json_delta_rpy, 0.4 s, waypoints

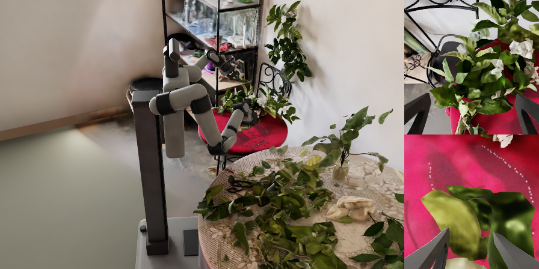R 423 194 114, 10 66 -75, 99 -15 0, 43. L 396 499 254, 62 31 -72, 35 -93 -10, 89. Base. Camera 42 -1567 1256, 6 82 -56, 100 -8 0

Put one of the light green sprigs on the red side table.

{"right": {"position": {"x": -9.5, "y": 42.7, "z": -16.5}, "rotation": {"roll": 0.3, "pitch": -0.6, "yaw": 9.6}, "grip": 0.47}, "left": {"position": {"x": 0.0, "y": 0.0, "z": 0.1}}, "base": {"forward": -0.1, "left": 0.1, "turn_left": 0.0}}
